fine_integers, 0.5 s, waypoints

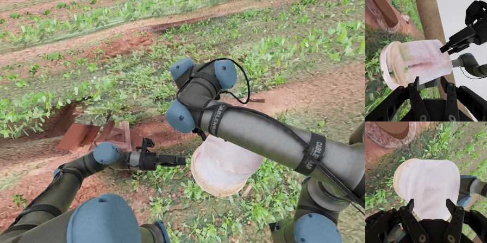R 341 -91 297, -34 -30 -89, -43 -80 43, 87. L 308 44 219, -13 -99 -10, -27 -6 96, 61. Camera -6 8 909, 60 2 -80, -12 -99 -12
34067,-9063,29714,26326,-7096,-3562,8699,30754,4416,21949,16391,-3208,981,6132

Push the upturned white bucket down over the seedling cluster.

36761,-3961,26329,26157,-7073,-3589,8741,30753,4416,21949,16383,-3204,913,6177
